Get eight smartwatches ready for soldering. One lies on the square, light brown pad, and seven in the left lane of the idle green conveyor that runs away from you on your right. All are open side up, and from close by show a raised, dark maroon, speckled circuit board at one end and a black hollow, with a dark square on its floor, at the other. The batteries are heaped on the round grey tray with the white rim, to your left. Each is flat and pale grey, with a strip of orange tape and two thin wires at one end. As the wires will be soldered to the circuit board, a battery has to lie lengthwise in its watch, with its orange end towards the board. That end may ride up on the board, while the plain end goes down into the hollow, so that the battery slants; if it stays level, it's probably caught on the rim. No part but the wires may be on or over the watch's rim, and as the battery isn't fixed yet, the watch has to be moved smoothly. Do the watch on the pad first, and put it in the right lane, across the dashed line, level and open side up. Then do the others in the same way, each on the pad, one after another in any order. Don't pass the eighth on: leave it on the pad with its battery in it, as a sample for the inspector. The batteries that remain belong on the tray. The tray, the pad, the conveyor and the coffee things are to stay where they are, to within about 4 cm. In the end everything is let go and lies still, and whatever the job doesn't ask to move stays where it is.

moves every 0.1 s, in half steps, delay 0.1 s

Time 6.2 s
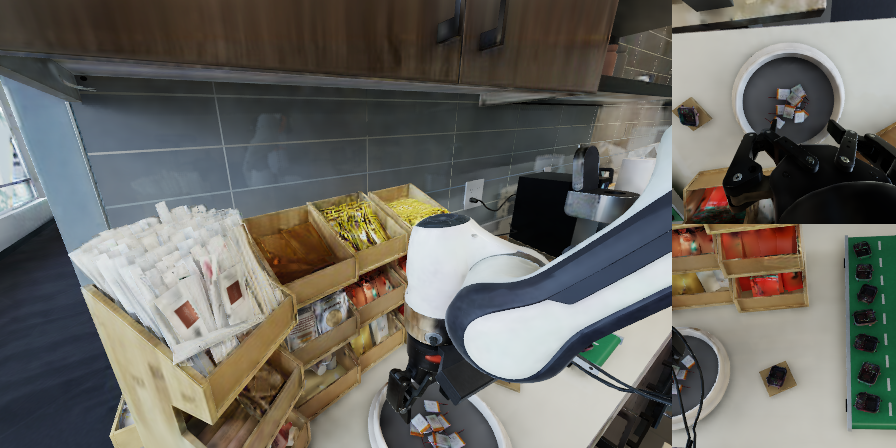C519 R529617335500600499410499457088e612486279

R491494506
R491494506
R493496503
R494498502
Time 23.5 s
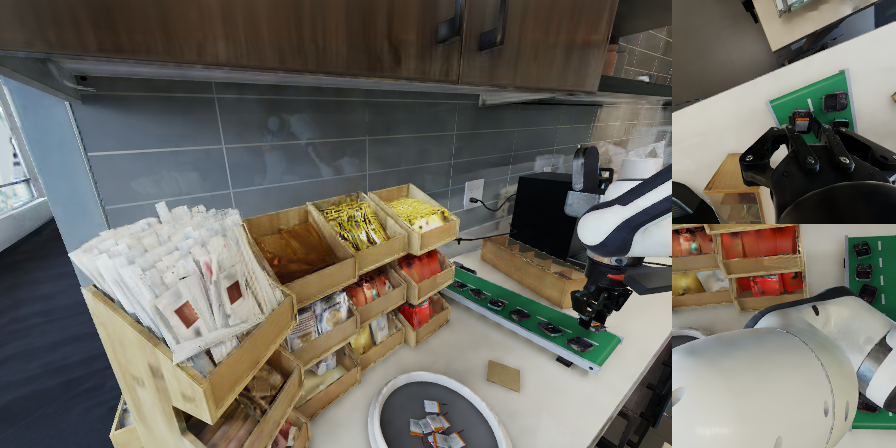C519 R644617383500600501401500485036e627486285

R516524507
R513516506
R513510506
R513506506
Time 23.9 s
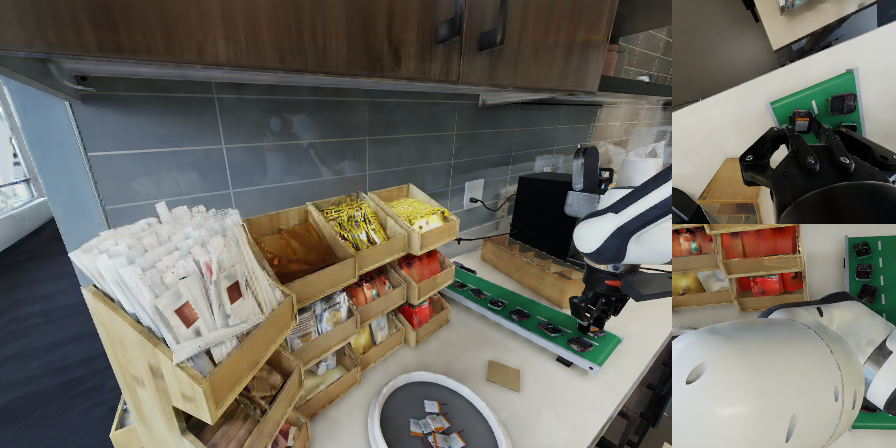C519 R645620384501600500401501485036e626487288

R512504504
R512504504
R512502504
R512502504
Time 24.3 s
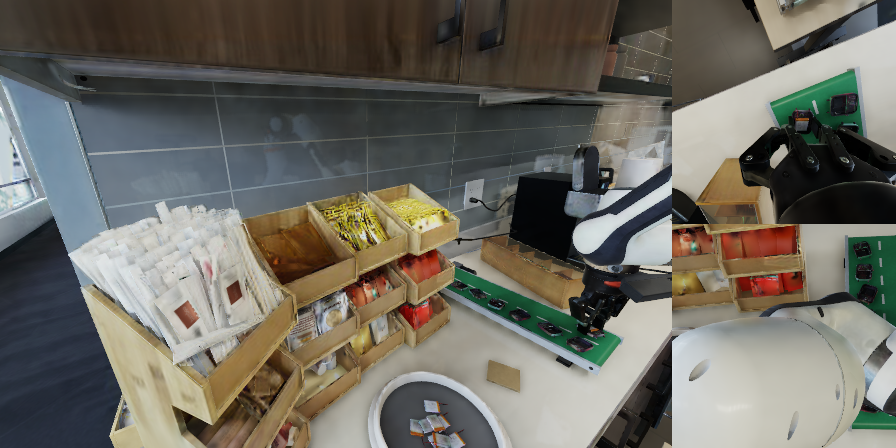C519 R645621384501600500401501485036e626487289

R510502504
R508500503
R504500505
R501498504
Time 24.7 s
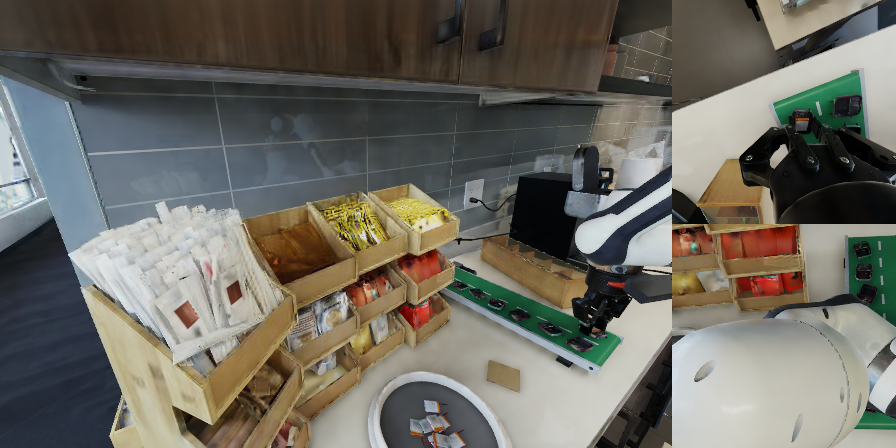C519 R646621384500600500401500484036e626487289

R500498504
hold
hold
hold
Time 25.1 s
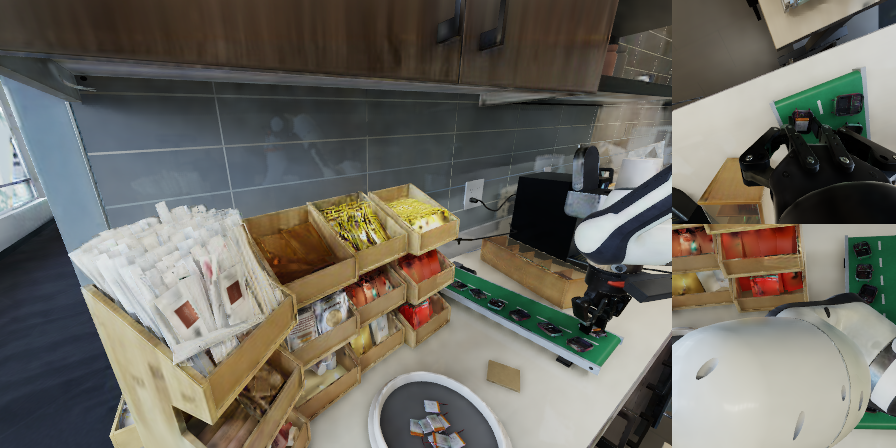C519 R647621384500600500401500483036e626487290

hold
hold
R497500499498500501518
R499500498498500501518
R499490498498500501518
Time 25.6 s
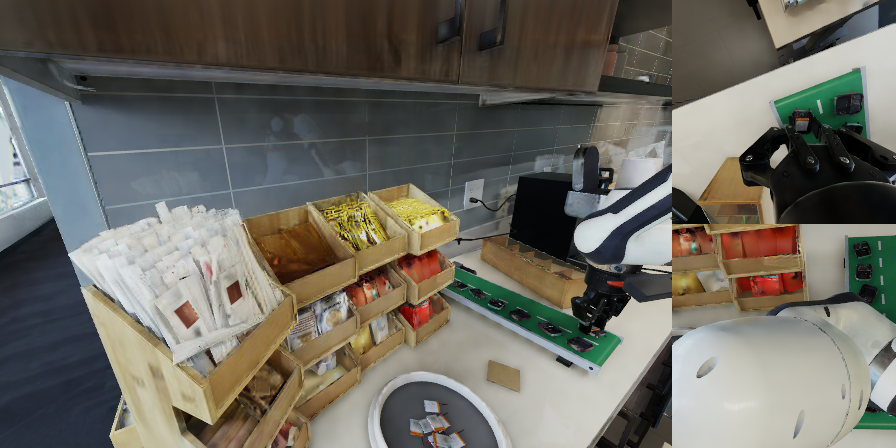C519 R647621384500600500401500483039e626487290

R501480497498500501512
R499460496
R498442494
R484446493
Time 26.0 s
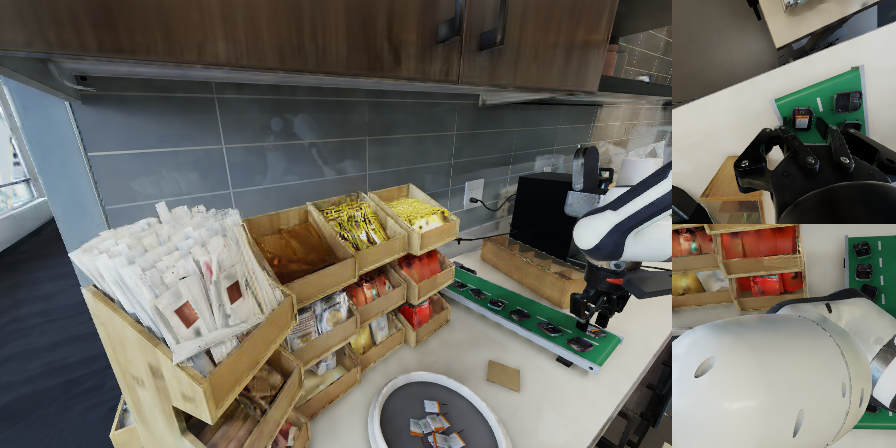C519 R647619385500600500401500483054e626487289

R469456493
R433474494
R403484495
R388492495
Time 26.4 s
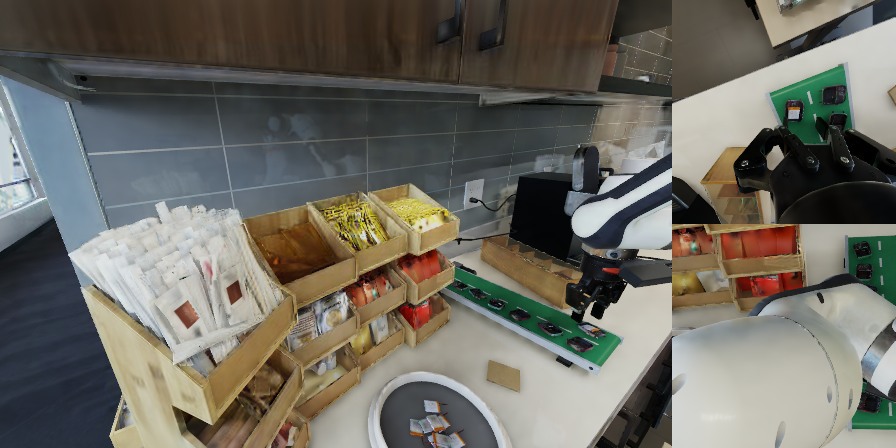C519 R642614387499600500402499482054e626486286

R386494494
R418494488
R449496486
R478496483
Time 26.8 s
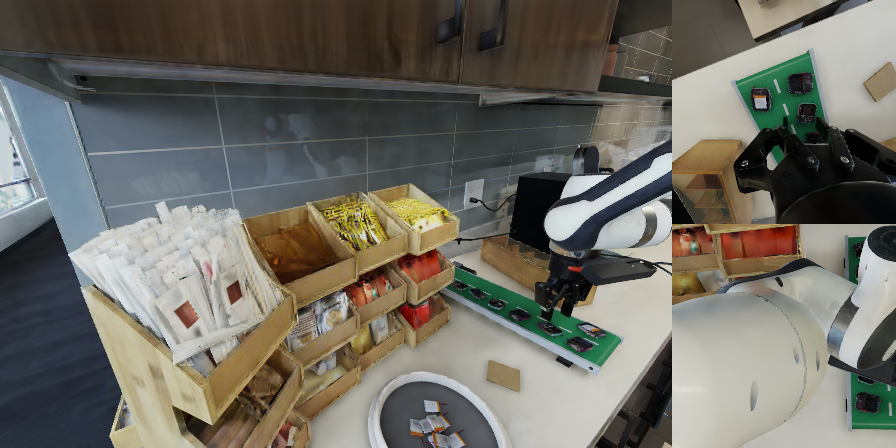C519 R626613388500600500402500481054e624486286

R493496483
R497496482
R497496482
R497496482
R497496482
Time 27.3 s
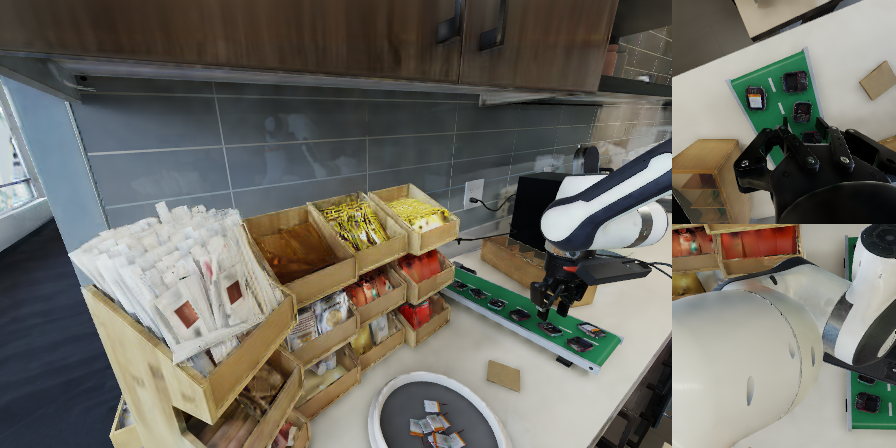C519 R624613388500600500402500482054e624486286

R498496484
R499496487
R503496490
R504496494
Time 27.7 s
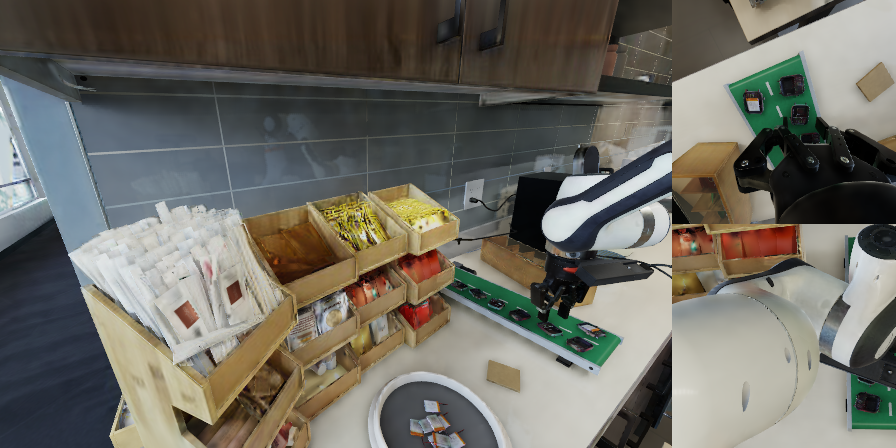C519 R623613387499600499401499483054e624486285

R506498498
R504500500
R503502503
R503502503
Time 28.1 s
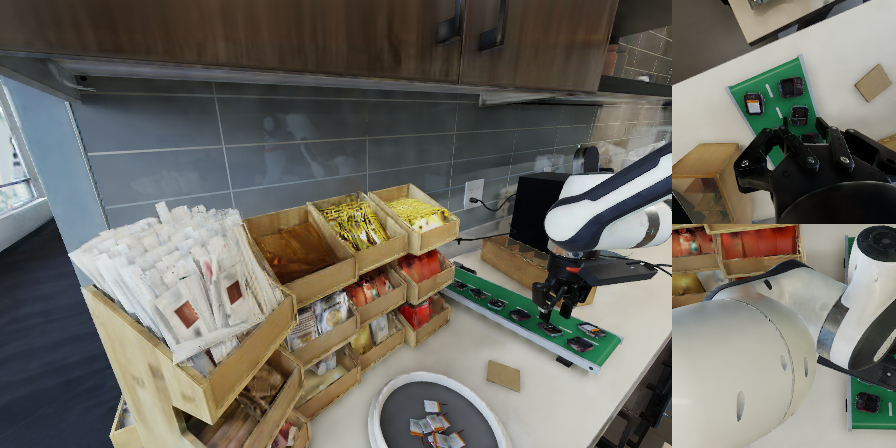C519 R624613386499600500401499484054e624486284

R503502503
R503502503
R503502503
R503502503
R503502503
R501502504
R498506505500498500500
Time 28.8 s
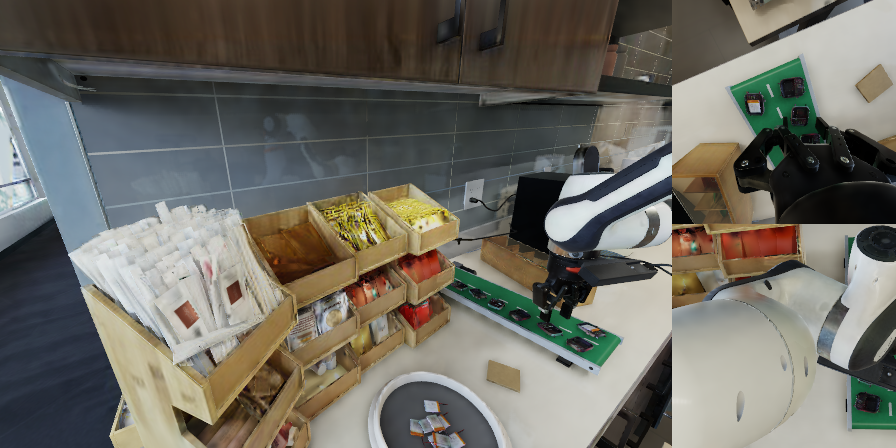C519 R624613386500600500401500483054e624486284

R493512505500496500500
R494524507
R494536507
R495536509
R496532510
